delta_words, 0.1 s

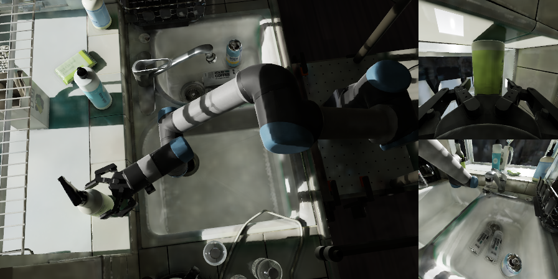R -316 936 118, -84 0 -54, 54 0 -84, 85. Camera 1309, 0 95 30, 100 0 0

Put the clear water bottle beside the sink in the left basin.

R right 22 up 4 away 13 tipaway 0 open 1
